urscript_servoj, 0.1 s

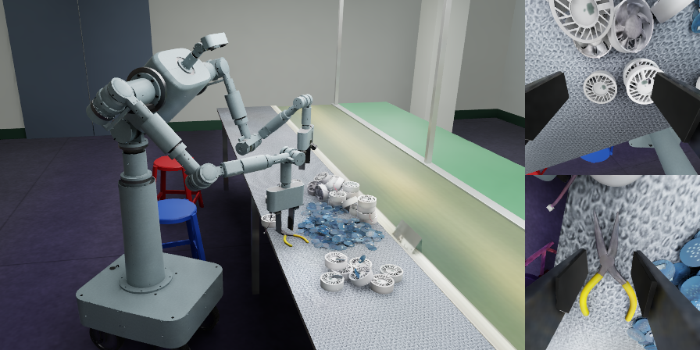R joints -3 98 -150 60 -149 90 -88, 501 -54 27, 0 0 -100, 61 79 0, 47. L joints -155 -88 101 -112 -6 131 -15, 448 421 135, -1 2 -100, 2 -100 -2, 88. Camera 999 -1675 866, -32 88 -34, 94 34 0
servoj([-0.0560, 1.7125, -2.6168, 1.0494, -2.6056, 1.5688, -1.5311]) # right
rq_move(118) # right
servoj([-2.6985, -1.5411, 1.7692, -1.9604, -0.1062, 2.2859, -0.2669]) # left
rq_move(1) # left

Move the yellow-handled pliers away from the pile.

servoj([-0.0591, 1.7125, -2.6182, 1.0451, -2.6074, 1.5622, -1.5353]) # right
rq_move(120) # right
